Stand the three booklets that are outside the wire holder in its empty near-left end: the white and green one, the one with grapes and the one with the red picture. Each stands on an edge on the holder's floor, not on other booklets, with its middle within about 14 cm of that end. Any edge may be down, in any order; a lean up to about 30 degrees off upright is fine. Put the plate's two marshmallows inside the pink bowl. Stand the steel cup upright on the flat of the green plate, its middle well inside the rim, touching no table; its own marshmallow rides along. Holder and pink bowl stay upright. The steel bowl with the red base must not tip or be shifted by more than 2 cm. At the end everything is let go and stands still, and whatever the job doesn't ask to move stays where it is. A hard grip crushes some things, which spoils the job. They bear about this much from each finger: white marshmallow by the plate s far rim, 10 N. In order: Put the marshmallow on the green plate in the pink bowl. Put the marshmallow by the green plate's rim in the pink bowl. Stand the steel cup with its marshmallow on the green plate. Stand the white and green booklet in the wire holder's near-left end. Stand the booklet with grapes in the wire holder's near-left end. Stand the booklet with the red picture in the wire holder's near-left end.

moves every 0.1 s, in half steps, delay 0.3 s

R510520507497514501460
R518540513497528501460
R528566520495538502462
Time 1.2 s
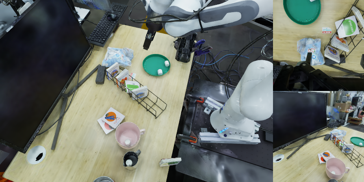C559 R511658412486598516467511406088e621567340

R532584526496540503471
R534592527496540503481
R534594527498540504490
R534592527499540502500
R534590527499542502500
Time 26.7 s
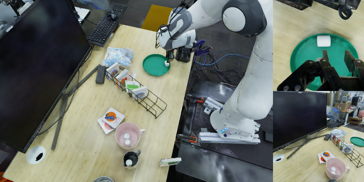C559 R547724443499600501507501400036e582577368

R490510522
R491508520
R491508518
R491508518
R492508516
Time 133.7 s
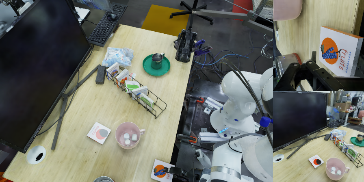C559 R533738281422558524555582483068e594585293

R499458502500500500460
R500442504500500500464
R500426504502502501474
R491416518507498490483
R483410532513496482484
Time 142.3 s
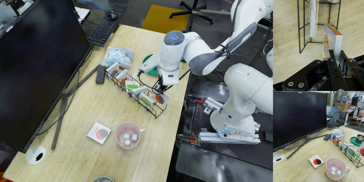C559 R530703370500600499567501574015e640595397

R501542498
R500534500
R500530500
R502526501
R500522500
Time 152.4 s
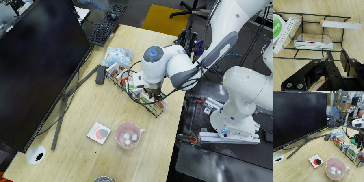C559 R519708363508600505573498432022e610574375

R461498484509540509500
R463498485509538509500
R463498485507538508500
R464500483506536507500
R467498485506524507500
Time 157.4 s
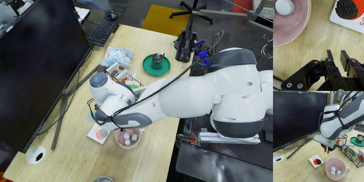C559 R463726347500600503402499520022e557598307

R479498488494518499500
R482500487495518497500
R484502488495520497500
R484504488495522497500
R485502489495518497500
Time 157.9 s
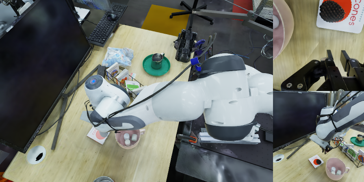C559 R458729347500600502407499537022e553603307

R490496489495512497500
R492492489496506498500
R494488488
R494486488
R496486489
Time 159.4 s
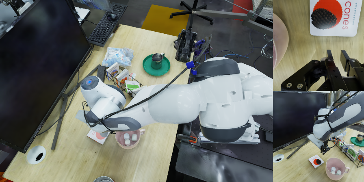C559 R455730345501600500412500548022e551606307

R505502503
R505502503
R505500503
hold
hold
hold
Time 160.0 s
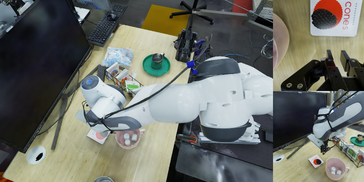C559 R456730345501600500412501548022e552606307

hold
hold
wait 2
R498520499500498500522
R498536499499498502522
R497548501499498502519
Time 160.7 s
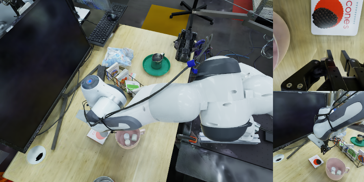C559 R456730345501600500412501548022e552605307

R493554501499498502510
R488554503
R484550506
R480544506
R478538505
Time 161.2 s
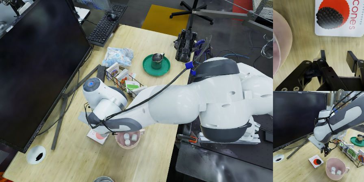C559 R458733344502600500412502547044e551606307

R477536502
R475538501
R475538501
R474534503
R474528503
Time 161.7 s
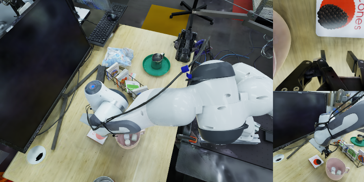C559 R459738345503600501412502548044e550608306

R472524502
R473522501
R473520501
R475522501
R479520503
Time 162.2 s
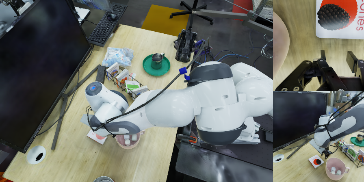C559 R459739345503600501412502547044e549610306

R485514504
R492508503
R496502498
R499496497
R502496496
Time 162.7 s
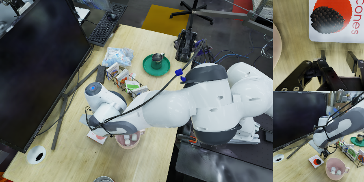C559 R456742345501600500412501547044e548612307

R503496499
R504496500
R504496500
R504496500
R504496500
R504496500
R504496500
R502496492
R497496483
R492500474
R488504465
R483506461
R479508461500500500500
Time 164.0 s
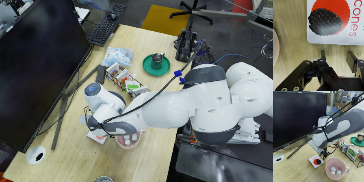C559 R455742344500600500412500547044e547613307

R476508467503494499500
R474510470503488499500
R473510474504482497500
R474512476504476495500
R475512477504474495500
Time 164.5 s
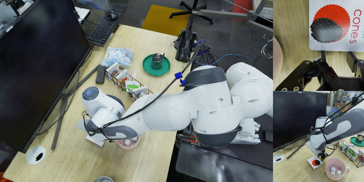C559 R452742338499600498410500544044e548613306

R477514478504474495500
R477514478503474495500
R479514479503474495500
R481512475503474495500
R482512474503476495500
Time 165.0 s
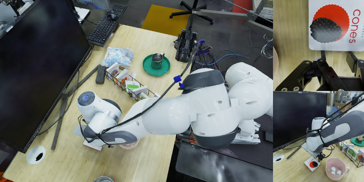C559 R448742333498600499405498533044e547615305

R483512470503482495500
R487512467503486493500
R490514464503490493500
R491514463503494493500
R494514462503496493500
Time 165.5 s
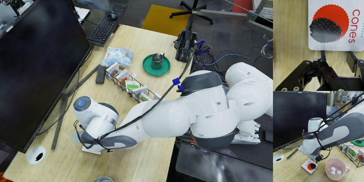C559 R444742327497600499402498520044e546617305

R494514462505498494500
R495514460505500494500
R496514461505502494500e496518494
R498514471505502494500e495516497
R499514475505502494500
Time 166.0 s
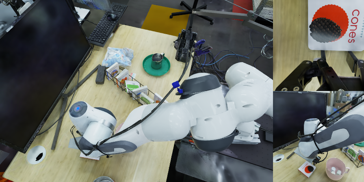C559 R442741320498600498401498516044e546618304

R499512479504502495500
R498512481504502495500
R500512482504502495500
R500514482505502494500
R501514485505502494500
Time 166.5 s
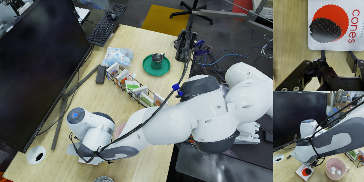C559 R442742315498600498401498516044e546619303

R501514483505502494500
R503514488505502494500
R503512493507502494500
R506510496507502494500
R505510498507502494500
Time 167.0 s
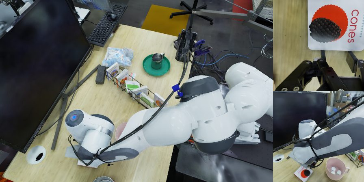C559 R441741312498600497401498516044e546619302

R505510498505502494500
R506510501505504494500
R506510501505504494500
R506510501505502494500
R504510502506502496500
R501508503
R499506502
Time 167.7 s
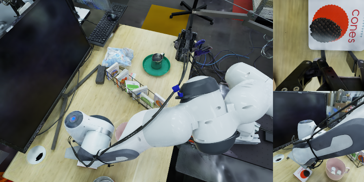C559 R441741311499600498401499516044e546620302

hold
hold
R499496502
R501496503
hold
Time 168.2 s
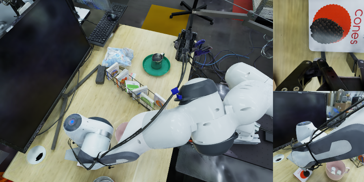C559 R441743311500600500401500517044e546621302

hold
R503480504
R504462506
R506440510502490501500
R510426511506480501500
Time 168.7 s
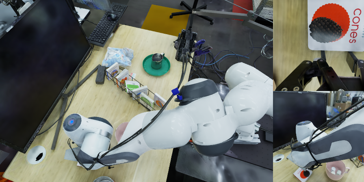C559 R441742311500600501401500517044e546621301

R517430515512468503500
R525442518517458506500
R530460521521452508500
R529474523522448510500
R525486521522446510500
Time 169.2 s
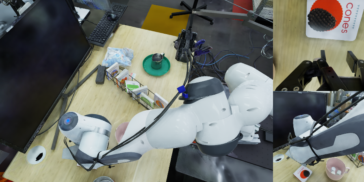C559 R439733314498600507400497508044e549618300

R524492520521446512500
R518500518517444515500
R516506514513444515500
R510512507510442516500
R507516499506442516500
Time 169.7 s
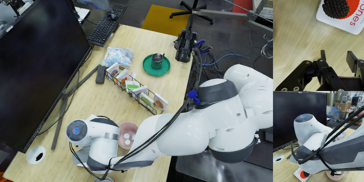C559 R441730318488597521403493478044e554614296

R502520486502440514500e493464539
R497520479498440513500
R485514471496438509500
R475504468496438505500
R465490461496438498500
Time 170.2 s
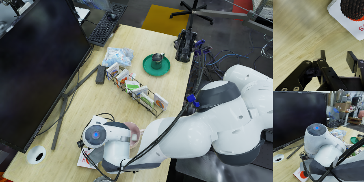C559 R439734319471593523417487446044e555613295

R457478455497440492500
R447466448496442485500
R444460445498444477500
R445458447498450472500
R447458453498454472500
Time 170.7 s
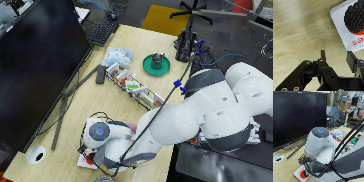C559 R434737314466593512440489420044e550612303

R454468461498462477500
R457482469498468481500
R462496473496472485500
R465502475497476488500
R468502478496478489500
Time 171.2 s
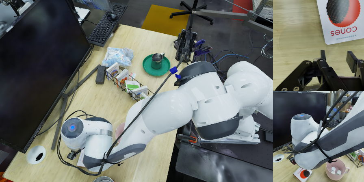C559 R427729306481598505462497408044e545613310

R469504481498478490500
R469504481496476489500
R469506481496474489500
R471506482495476491500
R475506488495482496500
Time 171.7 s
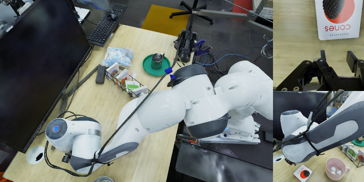C559 R424728303490599504472501404044e541619313

R480506491496488498500
R484504492496492500500
R488502492496492500500
R490500493496494500500
R494500495496494500500
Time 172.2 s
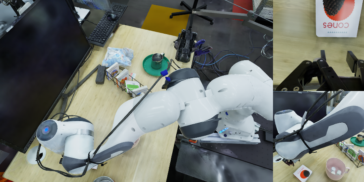C559 R421729301495600503480502402044e538626315

R496500498
hold
hold
hold
hold
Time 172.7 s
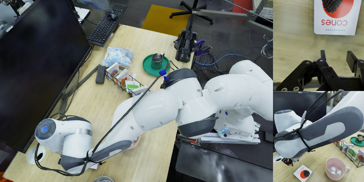C559 R420729301495600501483500401044e537628316

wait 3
R500522500
R501538498
R499550497
R495544497
R488538497
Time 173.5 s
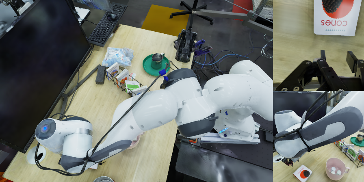C559 R420730300495600501484500401044e537628316

R486530496
R485526495499502506500
R485522495499502506500
R486522496497502505500
R486520496497504505500
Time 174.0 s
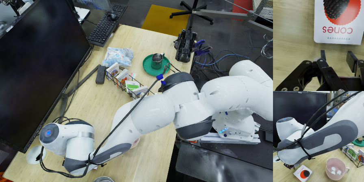C559 R422738301497600502484501401044e536632316

R486520496497504505500
R486516496497504505500
R486512496497504505500
R486506496497504505500
R486504496496504505500
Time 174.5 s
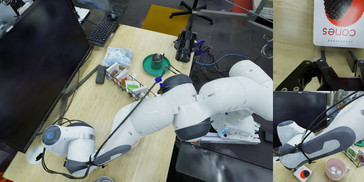C559 R422742301496600502485502401044e536635316

R486502496496504505500
R486502496496504505500
R490502498496504503500
R493502497
R497502496
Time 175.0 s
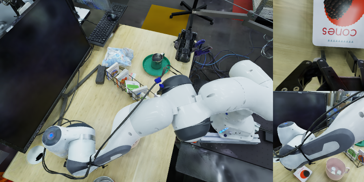C559 R421742300496600502485502401044e536636316

R497500496
R501500498
hold
hold
hold
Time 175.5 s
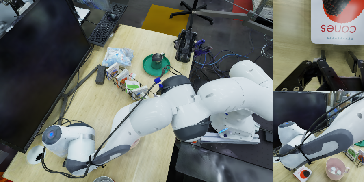C559 R420743300495600501483500401044e535637316

R510500498
R519500498
R530498497
R542498496
R554494494
R565494493
R571494494
R575494496
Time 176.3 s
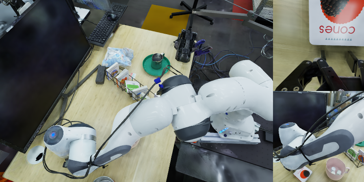C559 R420743299493600500483499401044e536635316

R579494497
R580494500
R580494500
R581494501
R581494501
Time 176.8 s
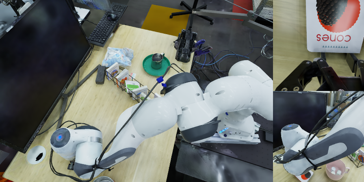C559 R426743297492600500483499402044e539628313

R581494503
R581494503
R581494503
R579494502
R579494502
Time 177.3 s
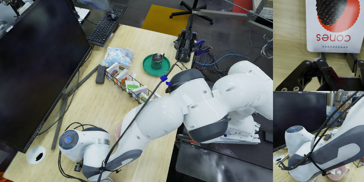C559 R434743296493600500483499402044e542621311

R578494504
R580494505
R580492505
R580492505
R579492506502502496500
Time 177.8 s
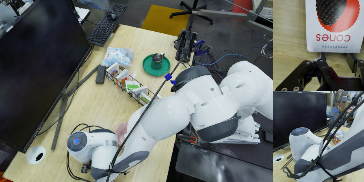C559 R442743294493600500483499401044e545615309

R579492506
R576492507504504497500
R576492507
R575492509504506497500
R574492511502508496500
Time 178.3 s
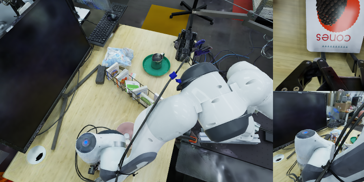C559 R450743293493600500483499402044e549610308

R571492514501514498500e532456502
R569492517501518498500
R568492515503516499500
R570492511503512499500
R571492505504504500500
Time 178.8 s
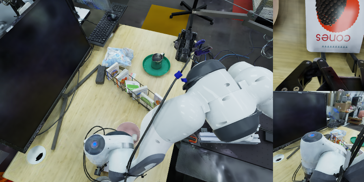C559 R457743292493600501478499403044e552605307

R570492502504498500500
R566492500504490500500
R563492499504484502500
R563492499503482499500
R564492500504480497500
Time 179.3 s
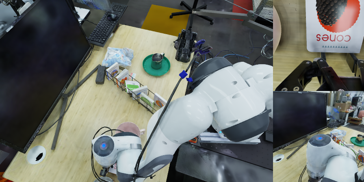C559 R464743291492600501473499404044e555602306

R566492500503480495500
R567492499503478495500
R563492497503474495500
R562492496503472495500
R562492496503470495500
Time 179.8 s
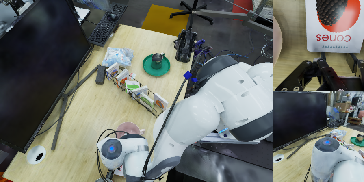C559 R470743288491600501480499402044e558599305

R561492498502470496500
R562492500502472496500
R563492503502474496500
R563492508502480496500
R560492513501486498500
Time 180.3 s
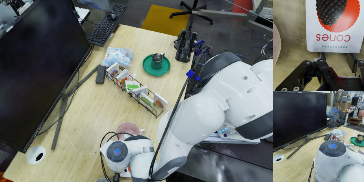C559 R476743285493600500493500400044e560597306

R557492516503490499500
R548492516503492499500
R548492516504492497500
R546492515504494497500
R548492516
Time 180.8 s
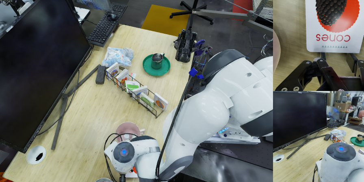C559 R481743284493600499500499400044e561595306

R548490516503498499500
R543490516
R539490516
R533490515
R529490514
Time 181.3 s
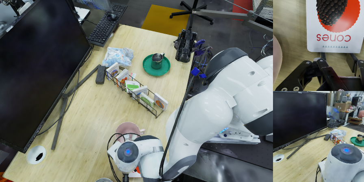C559 R485743285493600499500499400044e563593307

R527490513
R525490512
R521490512
R513490510
R505492509
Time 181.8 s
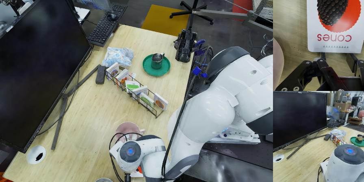C559 R487743285493600500500500400044e564592307

R498496504
R495498502
R496502500
R496504498
R496504498
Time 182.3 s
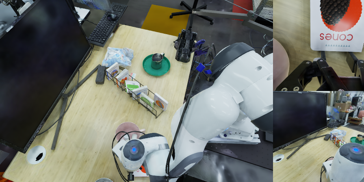C559 R490742287494600500501500400044e565590308

R496504498
R496504498
R496504498
R496504498
R496504498
R508504502500504500500
R521504503500508500500
R533504505500510500500
R543502507501512498500
R548500505499512497500
R550494506498512499500
R555492506498514499500
